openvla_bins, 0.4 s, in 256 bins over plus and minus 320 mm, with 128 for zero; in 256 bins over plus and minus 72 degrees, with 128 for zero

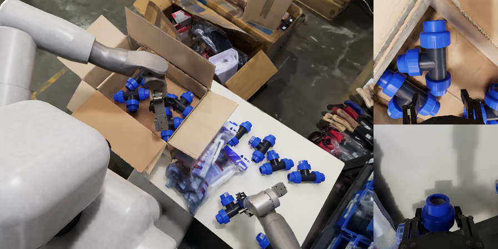R 227 322 915, 0 35 94, 47 83 -31, 55. L -90 -59 901, 2 36 93, -99 12 -2, 71. Camera 1058, 0 -35 -94

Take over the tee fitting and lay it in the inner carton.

128 126 124 128 128 128 49 128 127 124 128 128 128 255
